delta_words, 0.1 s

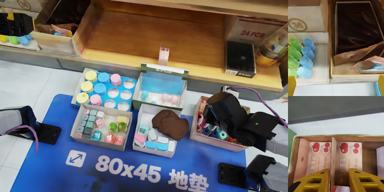R 254 625 277, 1 77 64, 96 17 -22, 18. L -409 405 495, 17 57 80, 98 0 -21, 93. Camera 703, 0 88 47, 100 0 0

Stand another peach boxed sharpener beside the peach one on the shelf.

R left 1 up 2 away 2 tipaway 0 close 3 L right 0
